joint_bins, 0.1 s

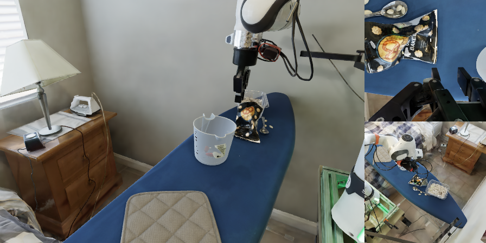R joints -2 -18 -26 -146 -7 131 -23, 382 -196 148, 3 5 -100, -1 100 4, 30. Camera 202 590 432, 41 -80 -43, -89 -45 -1

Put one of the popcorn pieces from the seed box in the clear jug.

127 136 120 135 132 129 109 89
